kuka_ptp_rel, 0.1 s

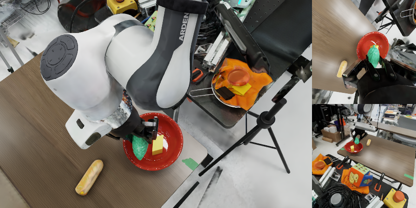R joints 20 32 -4 -116 25 138 -46, 529 193 57, -18 20 -96, -64 71 27, 40. Camera 639 383 686, -29 -33 -90, -73 68 -2

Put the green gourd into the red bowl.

GRIP(0.1)
